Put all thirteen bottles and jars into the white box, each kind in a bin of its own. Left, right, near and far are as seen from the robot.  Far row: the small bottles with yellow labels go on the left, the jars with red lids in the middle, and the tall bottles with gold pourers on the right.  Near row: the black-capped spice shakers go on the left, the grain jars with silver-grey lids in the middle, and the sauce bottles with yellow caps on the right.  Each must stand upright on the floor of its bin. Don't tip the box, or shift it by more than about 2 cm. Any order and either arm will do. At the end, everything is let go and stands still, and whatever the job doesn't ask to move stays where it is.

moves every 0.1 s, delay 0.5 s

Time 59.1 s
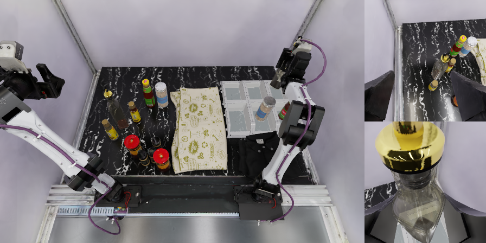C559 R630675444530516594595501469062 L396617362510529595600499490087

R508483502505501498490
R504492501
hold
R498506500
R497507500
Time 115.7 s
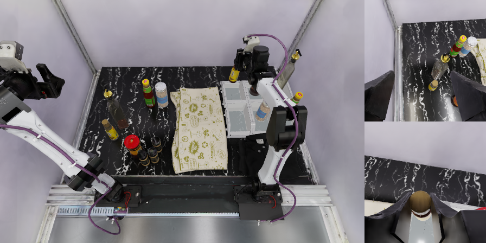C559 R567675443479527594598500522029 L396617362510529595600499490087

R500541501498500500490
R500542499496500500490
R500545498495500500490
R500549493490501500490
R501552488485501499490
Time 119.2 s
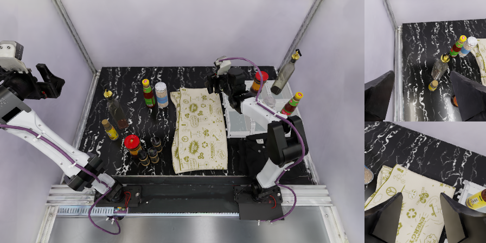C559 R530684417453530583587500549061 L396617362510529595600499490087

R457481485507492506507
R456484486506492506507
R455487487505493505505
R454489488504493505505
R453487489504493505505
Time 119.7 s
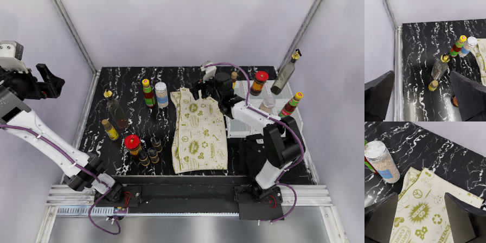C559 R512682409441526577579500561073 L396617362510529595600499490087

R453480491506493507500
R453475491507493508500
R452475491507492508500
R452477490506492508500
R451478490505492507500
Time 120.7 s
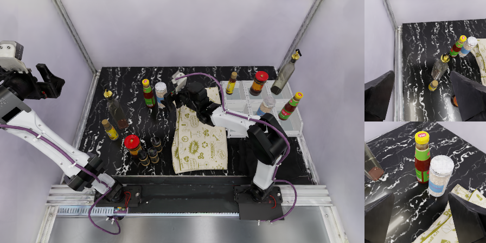C559 R479683395423520560562500579084 L396617362510529595600499490087

R450480485503490507500
R449481483503489507500
R451481484503489507500
R464484487502492506500
R469488489501493504500
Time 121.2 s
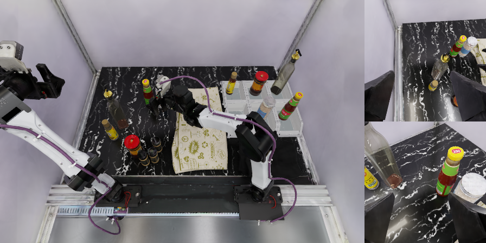C559 R462682390416516552553500585084 L396617362510529595600499490087

R473489491501494504500
R473487492501494504500
R476490491500495503500
R479492491500495502500
R482492492500496502500
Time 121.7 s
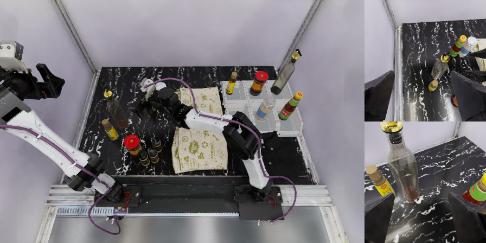C559 R447681385411512543544499590084 L396617362510529595600499490087

R484492494500496502500
R485492495500496502500
R487492495500496502500
R486492495500496502500
R486492494500496502500
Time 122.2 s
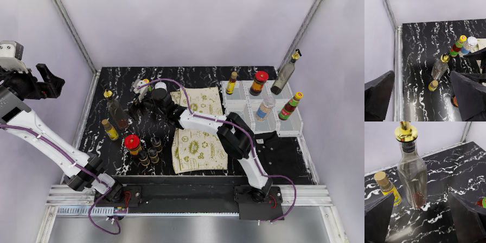C559 R440680383409511540540499592084 L396617362510529595600499490087

R487492494500497502500
R490492494500497502500
R492492495500498502500
R493491496500498502500
R494491497500498503500
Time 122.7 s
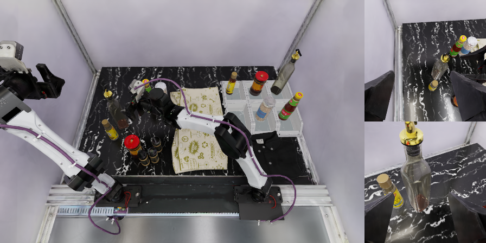C559 R437680383408510538538499593084 L396617362510529595600499490087

R494491497500498503500
R494492497
R496494497
R497496498
R499498499
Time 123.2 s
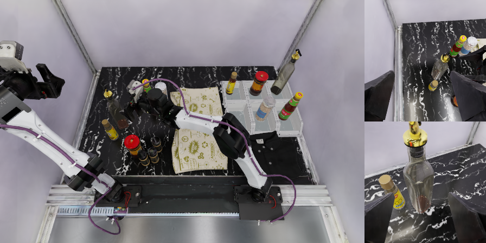C559 R436681382408511537537500593084 L396617362510529595600499490087

R500498501
R500498501
R500498501
hold
R500498501
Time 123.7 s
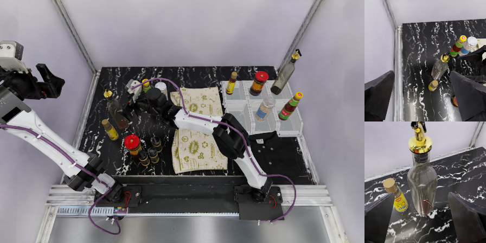C559 R434679381407509535535501594084 L396617362510529595600499490087

hold
hold
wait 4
R496506503500501499500
R491512505499501498500
R481522509
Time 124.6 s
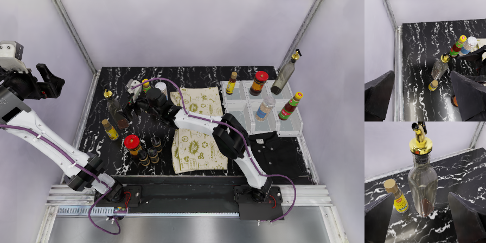C559 R434679381407508535535501594084 L396617362510529595600499490087

R473531510498500496500
R470537511498500495500
R469541510497501494500
R470542510497501494500
R478533508497501494500
R485527507497502494500
R491523505497502494500
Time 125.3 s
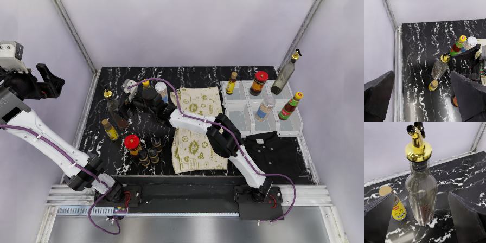C559 R426683385406506534535500594084 L396617362510529595600499490087

R494507505499502498500
R497498504501502500500
hold
hold
hold
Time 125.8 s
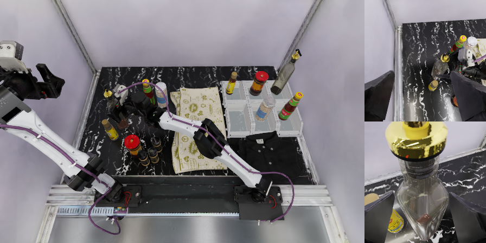C559 R416694388406509533534501594084 L396617362510529595600499490087

hold
hold
R501501500500501499492
R501501500500501499492
R501500500500501499494
hold
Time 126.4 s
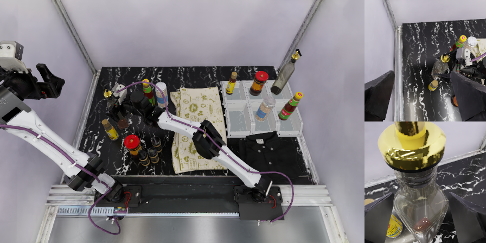C559 R415693389406508534534501594084 L396617362510529595600499490087

hold
hold
R500498499500500500460
R500498499500500500460
R500498499500499501460
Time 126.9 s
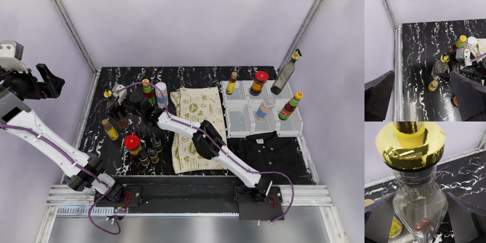C559 R415694389407509535536501593077 L396617362510529595600499490087

R500498499500499501460
R500498499500499500460
R500498499500499500460
R500476500503499505490
R500453500506499510490
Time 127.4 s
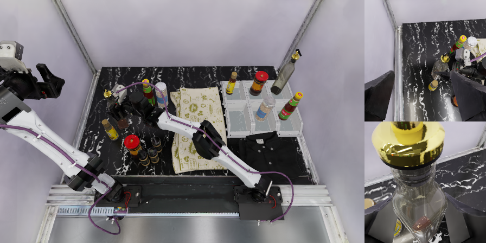C559 R415694389407509536536501593066 L396617362510529595600499490087

R508446495506500510490
R517439491505500509490
R525432486504500508490
R520432489504499509490
R520424490505499511490
R513426494506500513490
R510430496506500513490
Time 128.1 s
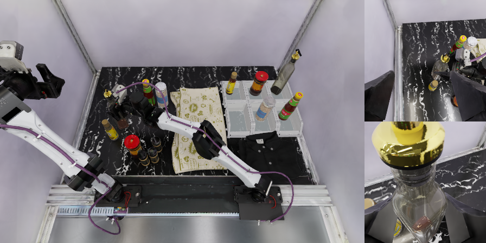C559 R416694388407510536536501593066 L396617362510529595600499490087

R504428498507500515490
R503430500508500515490
R503430500508500515490
R503430500508500515490
R502432500508500515490
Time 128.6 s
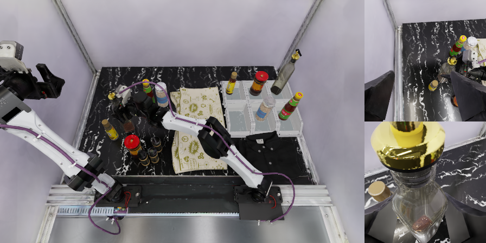C559 R423692384408517535536502593066 L396617362510529595600499490087

R501439499507500514490
R500453500506499512490
R498472501504499508490
R497492501502499504490
R497505502
R497509502
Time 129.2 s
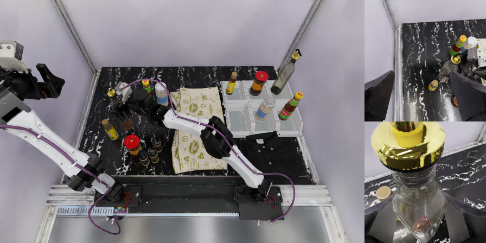C559 R423682383407511535536501593066 L396617362510529595600499490087

R497509502
R498508502
R498508503
R498511503
R498512503
